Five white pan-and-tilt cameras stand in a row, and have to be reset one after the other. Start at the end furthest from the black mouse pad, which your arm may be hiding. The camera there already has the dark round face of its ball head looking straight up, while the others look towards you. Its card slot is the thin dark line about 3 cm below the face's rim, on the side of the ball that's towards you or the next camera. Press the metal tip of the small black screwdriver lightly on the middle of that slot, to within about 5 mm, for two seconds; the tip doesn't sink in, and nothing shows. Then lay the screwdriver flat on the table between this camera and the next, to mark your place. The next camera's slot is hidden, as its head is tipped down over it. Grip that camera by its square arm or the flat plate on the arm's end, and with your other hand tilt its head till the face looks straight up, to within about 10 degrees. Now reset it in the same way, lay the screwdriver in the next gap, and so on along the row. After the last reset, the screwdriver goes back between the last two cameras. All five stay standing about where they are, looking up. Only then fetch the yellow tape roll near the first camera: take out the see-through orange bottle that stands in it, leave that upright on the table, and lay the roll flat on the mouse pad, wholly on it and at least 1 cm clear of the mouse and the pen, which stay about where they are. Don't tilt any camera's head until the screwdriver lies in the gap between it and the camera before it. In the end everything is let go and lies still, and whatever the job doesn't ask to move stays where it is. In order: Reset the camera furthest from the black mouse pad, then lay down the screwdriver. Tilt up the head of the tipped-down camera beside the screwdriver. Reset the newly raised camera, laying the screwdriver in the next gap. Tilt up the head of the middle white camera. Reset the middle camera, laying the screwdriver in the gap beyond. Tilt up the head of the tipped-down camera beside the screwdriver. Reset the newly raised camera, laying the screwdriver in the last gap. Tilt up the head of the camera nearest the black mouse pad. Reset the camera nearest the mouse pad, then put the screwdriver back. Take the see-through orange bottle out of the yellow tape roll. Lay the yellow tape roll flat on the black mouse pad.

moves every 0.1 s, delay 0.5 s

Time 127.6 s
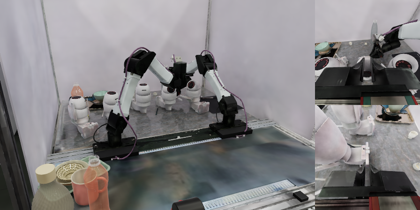C522 R514635625413532462460501592010 L519594599477501597597503523018

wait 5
R500500500500500500490 L499507500500500501500
R500501500 L498514500499501502500
L497529499495501506500
L495544497491502510500
L494543497491501510500
L494536497492501509500
L493533503493501508500
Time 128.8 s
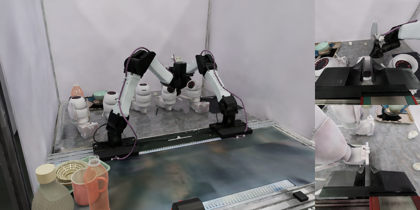C522 R513635625413532462460500592010 L519593599477500597597502523018

L492533508493501508500
L490533513493501508500
L489533518492501508500
L489534521492501508500
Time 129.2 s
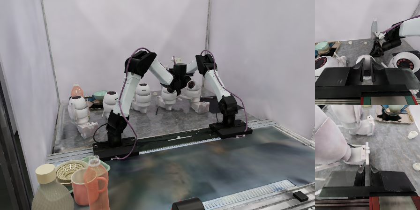C522 R513635625413532462460500592010 L519596599477501597597504523018

L489535521491500509500
L490535519491500509500
L490536519491500509500
L490537519490501509500
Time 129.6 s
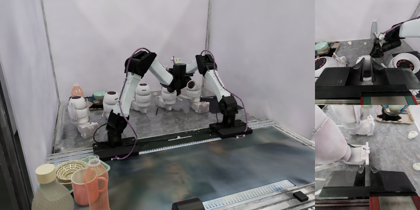C522 R513635625413532462460500592010 L519596601477500597597502523018

L490538519490501509500
L490539519490502509500
L490539519490501509500
L492539513489501509500
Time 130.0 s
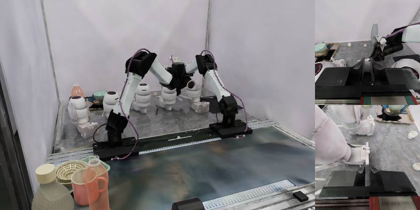C522 R513635625413532462460500592010 L517595607476499597597501524018

L493538507489501509500
L495537501489501509500
L495536499490500509500
L495536499490500509500
